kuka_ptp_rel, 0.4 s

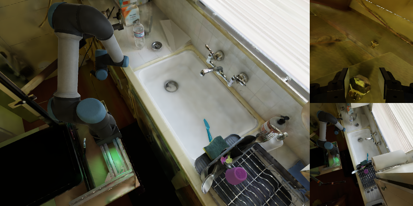R joints -129 -40 113 -38 69 45, 182 584 40, 20 82 -54, -38 57 73, 37. Camera 80 -459 1121, 24 42 -87, 87 -49 0

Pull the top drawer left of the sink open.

PTP_REL {A1 -1.46, A2 -2.39, A3 4.21, A4 -1.38, A5 -1.20, A6 -0.93}
GRIP(36.4)
